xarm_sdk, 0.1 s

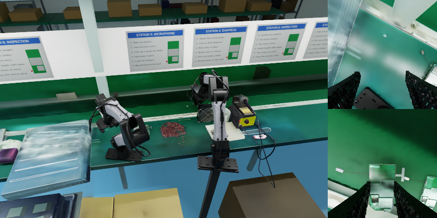R 489 -159 29, 21 17 -96, 62 -78 -1, 43. L 116 364 87, 26 23 -94, 67 -74 0, 79. Camera -668 -41 902, 77 9 -63, 11 -99 0
right.set_servo_cartesian([488.6, -159.2, 29.3, -179.7, -15.7, 38.5])
right.set_gripper_position(389)
left.set_servo_cartesian([116.5, 364.0, 87.4, 179.8, -20.1, 42.4])
left.set_gripper_position(711)

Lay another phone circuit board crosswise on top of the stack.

right.set_servo_cartesian([446.7, -108.3, 61.2, -180.1, -16.3, 48.9])
right.set_gripper_position(294)
left.set_gripper_position(720)
